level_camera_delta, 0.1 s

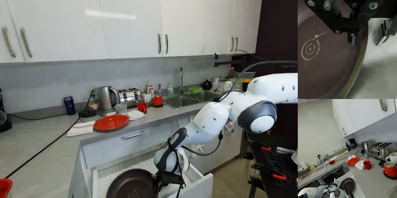R -5 726 585, -40 91 -8, 90 41 17, 38. Camera 380, -2 24 97, 100 8 0

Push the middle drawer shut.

R506486501500500500499
